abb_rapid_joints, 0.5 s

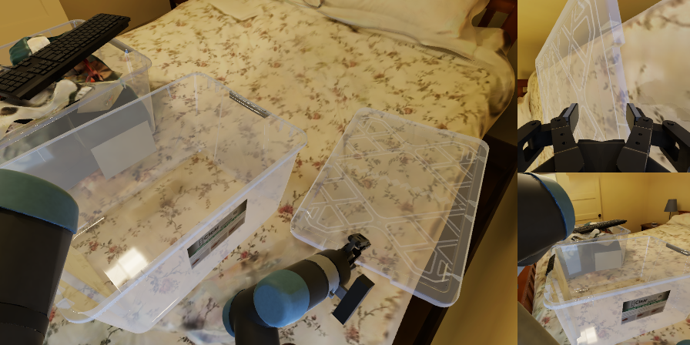R joints -223 -37 90 -194 -66 65, 759 -381 72, 80 -18 -57, -58 0 -82, 56. Camera 408 -396 718, 47 40 -79, 65 -76 0
MoveAbsJ [-222.8,-37.4,89.7,-193.7,-65.6,64.7], vmax, fine, tool0;
g_MoveTo 55.7;

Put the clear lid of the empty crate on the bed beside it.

MoveAbsJ [-223.5,-43.4,92.5,-189.9,-65.1,64.2], vmax, fine, tool0;
g_MoveTo 84.8;
